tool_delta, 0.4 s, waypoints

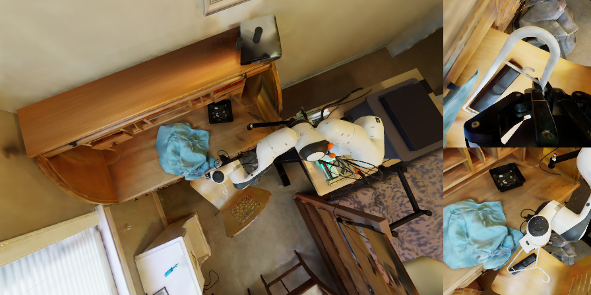R 52 1132 -11, 20 98 8, 84 -12 -53, 7. Camera 1063, 0 99 15, 100 0 0

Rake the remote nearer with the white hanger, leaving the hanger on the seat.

R499502499498502498493
